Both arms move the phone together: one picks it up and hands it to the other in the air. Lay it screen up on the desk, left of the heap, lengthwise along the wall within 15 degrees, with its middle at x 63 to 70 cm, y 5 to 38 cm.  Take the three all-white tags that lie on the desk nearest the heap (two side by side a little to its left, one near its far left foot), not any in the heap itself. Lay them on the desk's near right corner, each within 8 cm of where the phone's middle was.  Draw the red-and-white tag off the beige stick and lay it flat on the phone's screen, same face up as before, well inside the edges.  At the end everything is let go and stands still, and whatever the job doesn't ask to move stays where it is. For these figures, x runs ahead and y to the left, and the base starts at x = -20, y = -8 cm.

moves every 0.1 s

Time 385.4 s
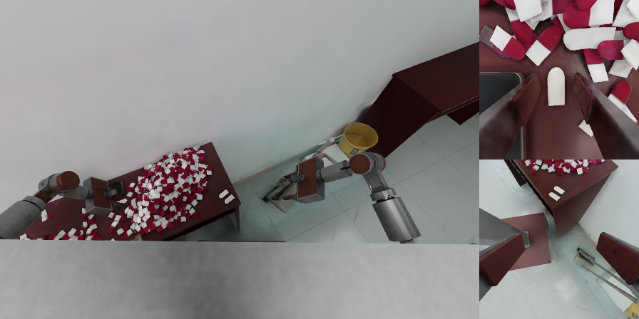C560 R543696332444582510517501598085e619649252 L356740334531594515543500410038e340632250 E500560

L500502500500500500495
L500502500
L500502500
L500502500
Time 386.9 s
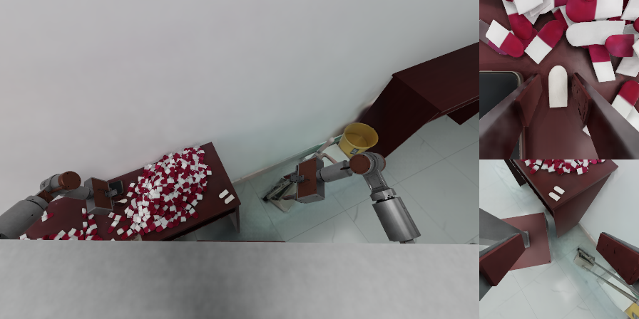C560 R543696332444582510517501598085e619649252 L355742334531594515543501410034e341633251 E500560

L500501500
L500500500500499500495
L500500500500499500495
L500501500500500500495
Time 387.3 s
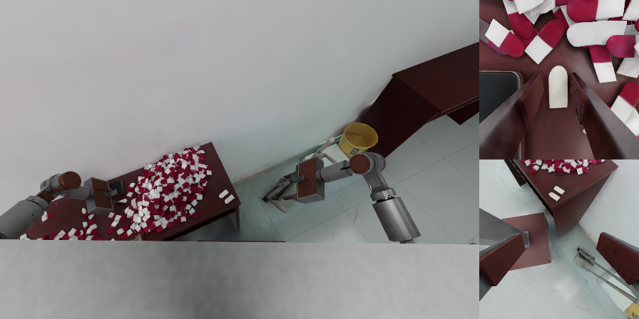C560 R543696332444582510517501598085e619649252 L355742335531594516544501410029e341633251 E500560

L500500500500500500495
L500500500500500500495
L500500500500500500495
L500500500500500500495
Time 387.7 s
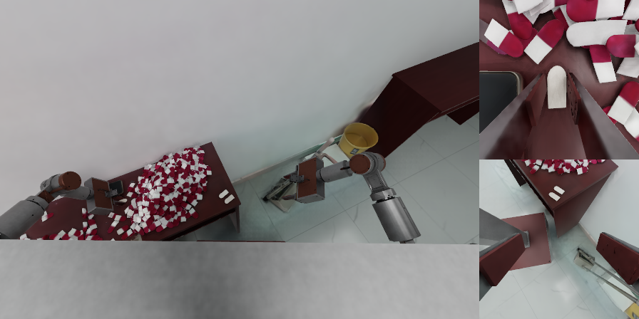C560 R543696332444582510517501598085e619649252 L355742335531594516544501410023e341633251 E500560

L500500499500500500495
L500500500500500500495
L500500500500500500495
L500499500500500500495
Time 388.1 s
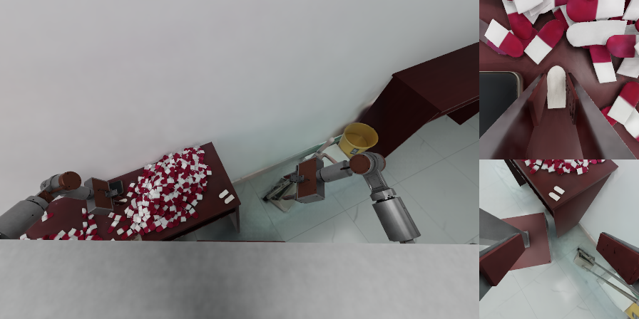C560 R543696332444582510517501598085e619649252 L355742335531594516544501410021e341633251 E500560

L500500500500500500508
L500498500
L500496500
L500492500
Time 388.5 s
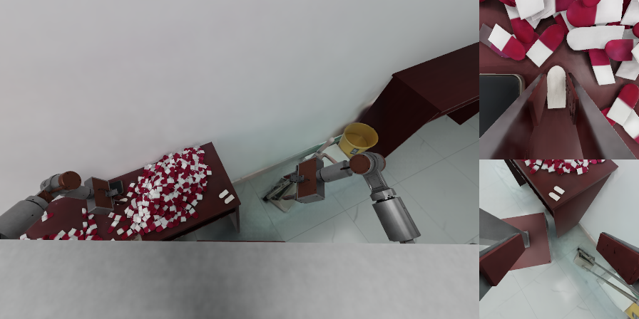C560 R543696332444582510517501598085e619649252 L356741335531594516544501410021e341632250 E500560

L500489500
L500488499
L499488499
L499491500
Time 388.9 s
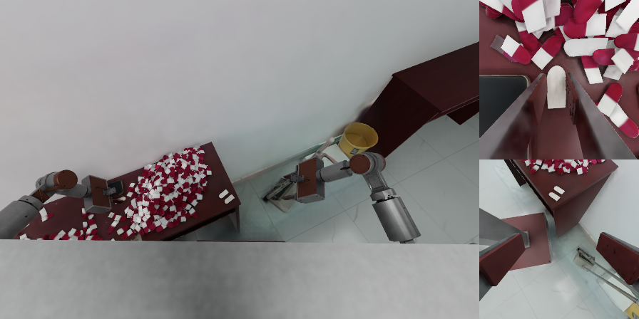C560 R543696332444582510517501598085e619649252 L356736335531594516543501410021e339631248 E500560

L500494500
L500498500
hold
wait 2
L506495503e500500500
